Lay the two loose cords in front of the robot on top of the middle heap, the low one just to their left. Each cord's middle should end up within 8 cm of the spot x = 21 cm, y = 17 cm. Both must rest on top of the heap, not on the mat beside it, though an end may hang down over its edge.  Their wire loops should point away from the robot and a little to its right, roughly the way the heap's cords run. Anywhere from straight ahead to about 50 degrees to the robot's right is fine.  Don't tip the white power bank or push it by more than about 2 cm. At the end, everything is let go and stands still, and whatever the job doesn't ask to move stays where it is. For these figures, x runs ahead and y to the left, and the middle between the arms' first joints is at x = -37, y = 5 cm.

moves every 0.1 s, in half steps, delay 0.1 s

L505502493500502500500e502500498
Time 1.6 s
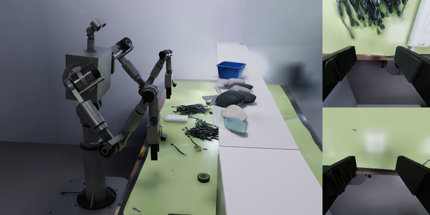C520 R493680588503600500491500400072e452663584 L516682807500600500488500401072e479665818

R504498498 L517504470496510498500e507498487
R504498498 L530510444492516499500e509496477
L543514419490524497500e515494468
L553516395487530495500e518492460
L558520373485534494500e521490451
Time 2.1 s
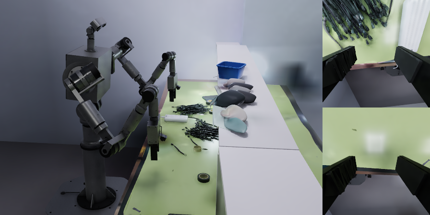C520 R493680588503600500491500400072e452663584 L525685791502600492473493404072e481663812

L558520355485538492500e520486445
L553522343485540492500e522482441
L551518331483542488500e521480437
L543518326485542488500e521476433
L536516321484542486500e520472431
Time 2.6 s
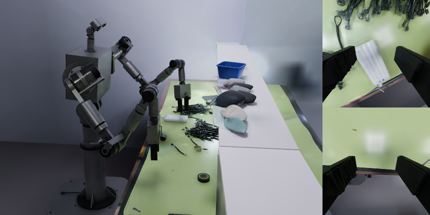C520 R493680588503600500491500400072e452663584 L540691752506597477442484420072e486660799

L525514328486540483500e515470434
L518512337488538483500e513470436
L515510343488536481500e511466436
L512506358490532479500e507468441
L506506379494528481500e504468445
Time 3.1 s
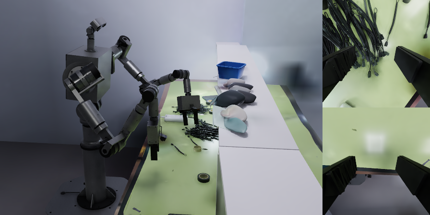C520 R493680588503600500491500400072e452663584 L547696705511591460415488449072e490652781

L504504393494526483500e504468449
L502500411496522482500e501472458
L502498431496516484500e500478468
L500498450499514488500e499482476
L499498470499508494500e500488484
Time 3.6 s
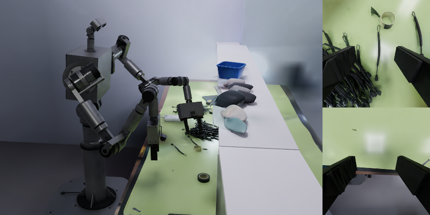C520 R493680588503600500491500400072e452663584 L549697684516587453406499465072e490646772

L499496488e499494492
L500498496
L498496496
L498496496
L498498496
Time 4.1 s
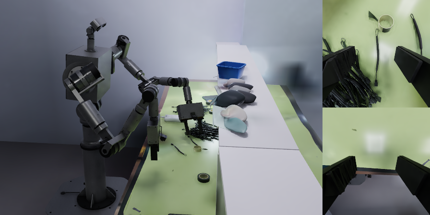C520 R493680588503600500491500400072e452663584 L549697682516587453406499466072e490645770

L498498496
hold
hold
hold
L500508496500502500460
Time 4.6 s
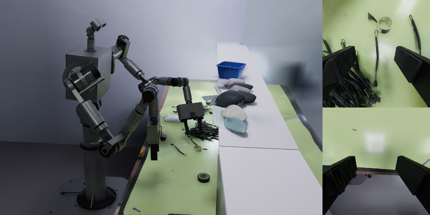C520 R493680588503600500491500400072e452663584 L549697682516586452406499466072e490645770

L499514494500502498460
L499514494502500500483
L499516494500500500494e511490505
L499516492e513490509
L500518498
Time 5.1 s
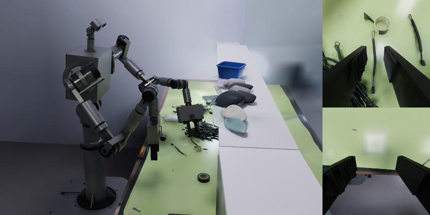C520 R493680588503600500491500400072e452663584 L548700679516586452405500468030e491644770

L502516498
L499518494502502500500
L500516496
L498514498e509492507
L500516500e511494511
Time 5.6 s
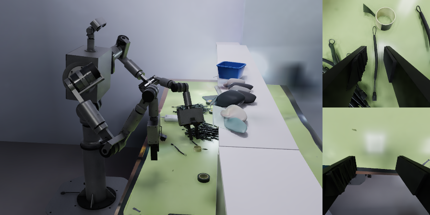C520 R493680588503600500491500400072e452663584 L548704678516587453405500468030e491643769

L502516504
L500510502500500500489
L500506500500500500489
L500504500
L500504500e509492507
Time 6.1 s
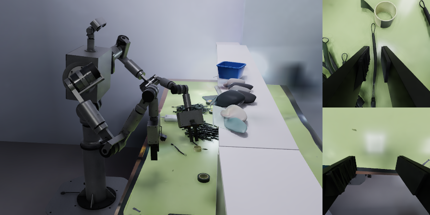C520 R493680588503600500491500400072e452663584 L548707679516587453405500468020e492642770

L500506500e511490509
L502506502
L500506500
L500504500
L500504502
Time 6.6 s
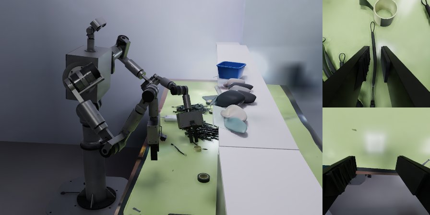C520 R493680588503600500491500400072e452663584 L548708678516587453405500468020e493641771

L500504502
L500506500e509492507
L500506500e511490507
L500500500
L500500500
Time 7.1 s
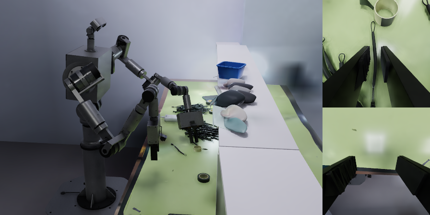C520 R493680588503600500491500400072e452663584 L548709678516587453405500468019e494640772

hold
hold
L500500502500500500492
L500500500500500500492
L500500500500500500491
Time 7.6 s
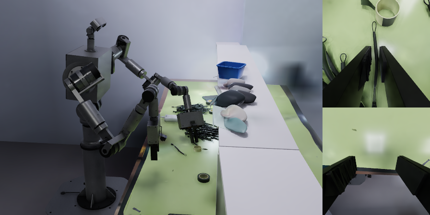C520 R493680588503600500491500400072e452663584 L549709678517586453405501468013e495640772

L500500500500500500492
hold
hold
hold
hold
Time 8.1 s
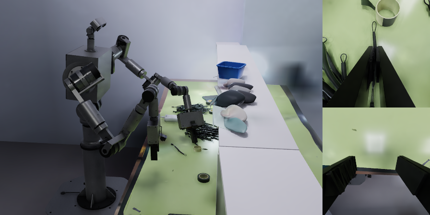C520 R493680588503600500491500400072e452663584 L549709678517586453405501468003e495639773

L500464500
L498430500
L510414521
L525408543e542470552
L521444530e528478535
L509484509
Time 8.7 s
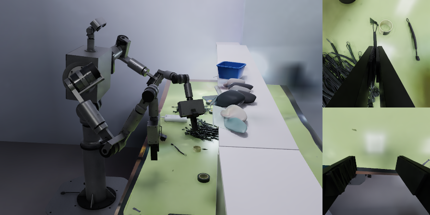C520 R493680588503600500491500400072e452663584 L552690684517586452405501468003e501636779

hold
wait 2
L507504509500496500500e498506504
L519512530500482502500e493518513
L535522556502466504500e489532525
L549528581502454502500e484544534
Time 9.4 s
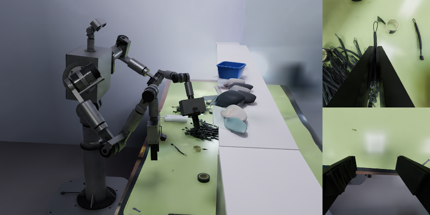C520 R493680588503600500491500400072e452663584 L554692688520587455409500459003e500638782

L557530598500446500500e478550541
L559530612498442500500e475552543
L555524613498446500500e474546539
L541516594498456498500e479534529
L525510562500472498500e486522520
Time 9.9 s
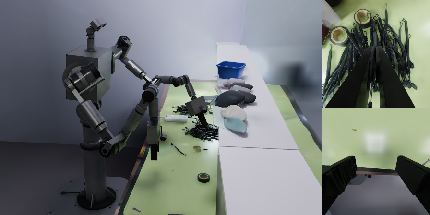C520 R493680588503600500491500400072e452663584 L569698715539587469439499420003e495649791

L509506525500490500500e495506507
hold
hold
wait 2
L500510500
L500520498
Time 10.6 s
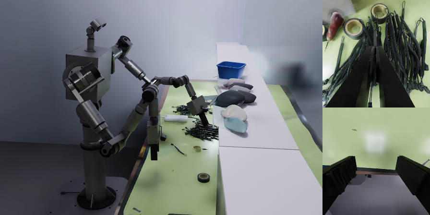C520 R493680588503600500491500400072e452663584 L571700721542587473446499416003e493651793

L498516500502500500519
L500506502502500500519
L500476500500500500505
L500448500
L487430477500500500520
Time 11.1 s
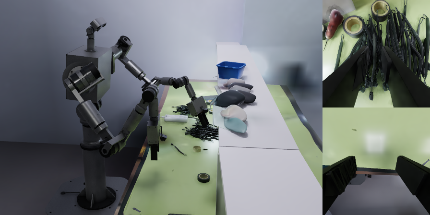C520 R493680588503600500491500400072e452663584 L571697721542587473446500416022e494651792

L471426459498500500520
L481456472
L497488492
Le507494505
hold
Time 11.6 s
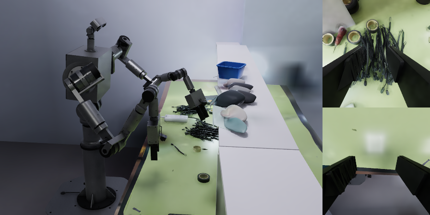C520 R493680588503600500491500400072e452663584 L567687716542587473446499416042e496648789

hold
hold
hold
hold
L484508468500508500500e498498486
L443528386498530498500e491494455
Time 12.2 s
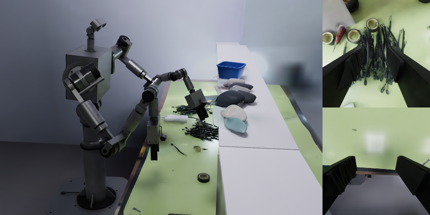C520 R493680588503600500491500400072e452663584 L567688715542587473446500416042e496647788

L390544307496550498500e479488420
L347550270496560496500e466482397
L339542285493558493500e459478400
L352530328493550493500e458480416
L404516398495530494500e472488447
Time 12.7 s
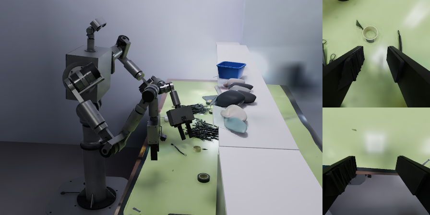C520 R493680588503600500491500400072e452663584 L530699660525583450411499454042e489643768

L464506464500510498500e488494479
L493502495
hold
hold
hold
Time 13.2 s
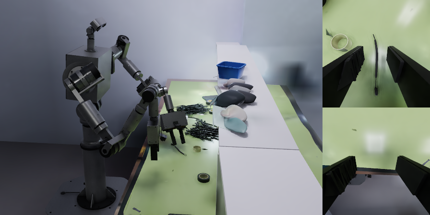C520 R493680588503600500491500400072e452663584 L525700655524582448409499458042e486642763

L500512500498500500480
L500524498498502500480
L498524500500502500493
L498522502e513490507
L498526500e515486506
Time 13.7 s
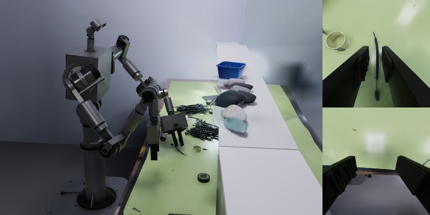C520 R493680588503600500491500400072e452663584 L525704655523582447409499458023e485643763

L504522504
L502514502
L500510500
L500508500500500500494e512488503
L500506500500500500494e516484502
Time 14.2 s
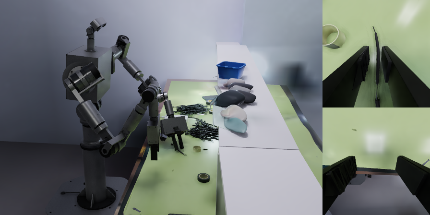C520 R493680588503600500491500400072e452663584 L525708655523582447409498458019e487641763

L502502500500500498487
L500502502500500500488
hold
hold
hold
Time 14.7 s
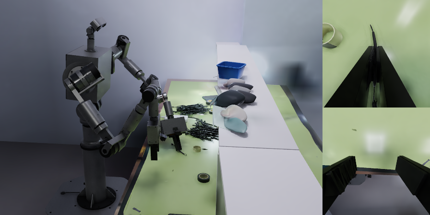C520 R493680588503600500491500400072e452663584 L525708655523582447409499458004e489639764

hold
L500464500
L500430500
L518414518
L533406539e557456544
L521444522e537468528
L509484507
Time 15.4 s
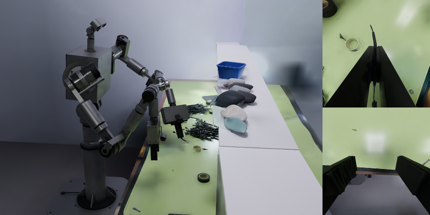C520 R493680588503600500491500400072e452663584 L529690660523582447409499458004e497633769

hold
hold
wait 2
L527506525500490500500e506506515
L593524592500466502500e517522559
L656542674502440504500e524534604
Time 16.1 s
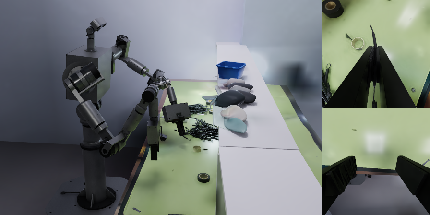C520 R493680588503600500491500400072e452663584 L534691665526581448412498452004e499633774

L674548726502428502500e521538629
L648536721502436498500e510530624
L587520651502458498500e503516582
L533508565502484498500e500506534
L505502511
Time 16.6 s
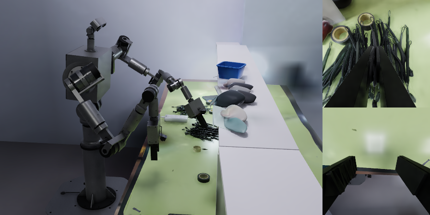C520 R493680588503600500491500400072e452663584 L568699712548582470447500415004e502640800

hold
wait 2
L502510500
L502522500498498500500
L500516502500498502518
L498506502500500502518
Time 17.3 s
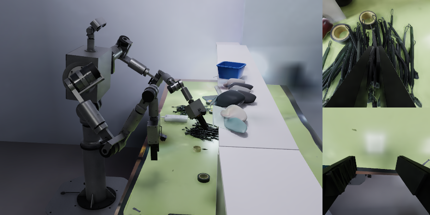C520 R493680588503600500491500400072e452663584 L569701712548582469447499415010e502641800

L500474500500500500505
L500448500
L485432526498500498540
L470424556498500498540
L468424570500500500524
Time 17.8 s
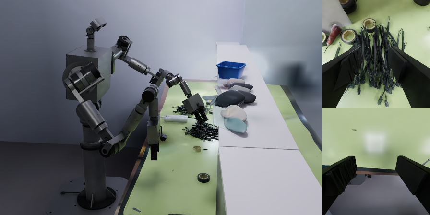C520 R493680588503600500491500400072e452663584 L565690716548582469447499415055e504639804

L467424568500500500510
L482456538
L497490508
hold
hold
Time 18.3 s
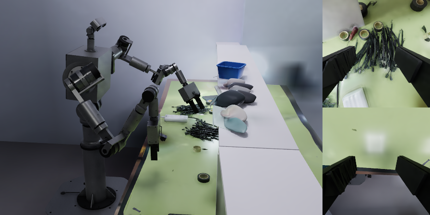C520 R493680588503600500491500400072e452663584 L561679727549582469447500415071e505636816

hold
hold
hold
hold
hold
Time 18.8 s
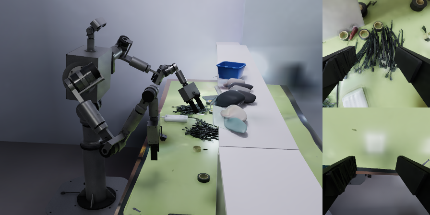C520 R493680588503600500491500400072e452663584 L561679727549582469447500415071e505636815

hold
hold
hold
hold
hold
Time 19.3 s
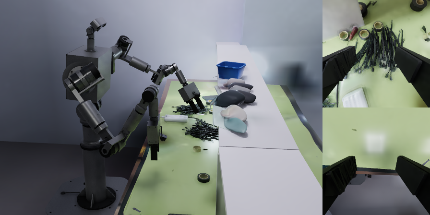C520 R493680588503600500491500400072e452663584 L561679727549582469447500415071e505636815

done
